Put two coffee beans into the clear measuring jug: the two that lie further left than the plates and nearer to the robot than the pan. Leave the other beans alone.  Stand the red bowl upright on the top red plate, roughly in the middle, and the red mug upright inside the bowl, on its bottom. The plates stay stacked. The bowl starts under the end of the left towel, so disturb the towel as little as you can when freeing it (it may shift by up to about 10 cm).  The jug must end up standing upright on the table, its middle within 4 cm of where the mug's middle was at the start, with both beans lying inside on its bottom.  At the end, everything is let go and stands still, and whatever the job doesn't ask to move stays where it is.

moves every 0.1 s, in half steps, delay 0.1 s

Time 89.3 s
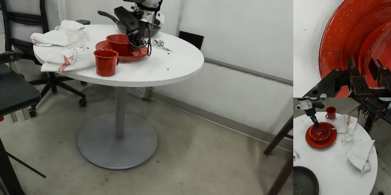C532 R489579471475592529441462571026e422453398

hold
hold
R507478493
R513458487
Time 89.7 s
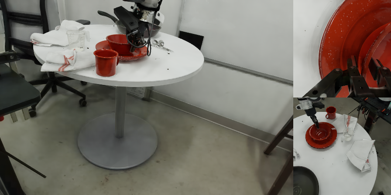C532 R489579471476592529441462571026e422452398

R519422466495498496500
R519392448488498493500
R493400407482498490506
R468418373476498489506
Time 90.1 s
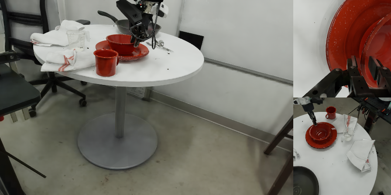C532 R494570467480594529439465571026e420446395

R440456348474500488505
R428482337474502486500
R423498336476502485500
R421502337478500484500
